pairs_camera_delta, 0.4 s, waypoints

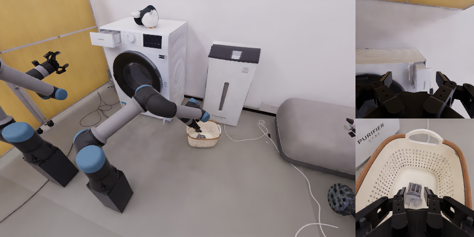R 190 95 1344, 63 47 62, 21 66 -72, 36. L -824 -431 1100, 41 -72 57, -6 -64 -77, 85. Camera 1142, 0 -73 -68

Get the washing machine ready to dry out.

R: position x=-19 y=-104 z=-99 rotation rx=+0.1 ry=+0.1 rz=-0.2 grip=+1 | L: position x=+0 y=+0 z=+0
